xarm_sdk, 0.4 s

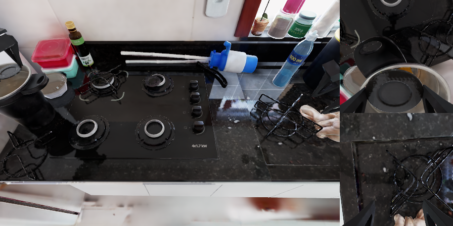R 467 -374 170, 2 34 -94, 100 -6 0, 59. L 519 499 245, -5 -6 -100, -92 39 3, 66. Base. Head 0 54. Camera 160 59 542, 59 0 -81, 0 -100 0
right.set_servo_cartesian([466.5, -374.2, 170.5, 179.9, -20.0, 86.5])
right.set_gripper_position(554)
left.set_servo_cartesian([519.1, 498.6, 244.5, 178.5, -4.3, -113.1])
left.set_gripper_position(622)
base.move(0.0, 0.0, 0.0)
head.move(0.0, 54.3)

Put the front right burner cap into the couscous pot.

right.set_servo_cartesian([466.5, -374.3, 170.4, 179.8, -20.0, 86.6])
right.set_gripper_position(564)
left.set_servo_cartesian([528.0, 551.7, 244.1, 179.3, -4.8, -113.1])
left.set_gripper_position(234)
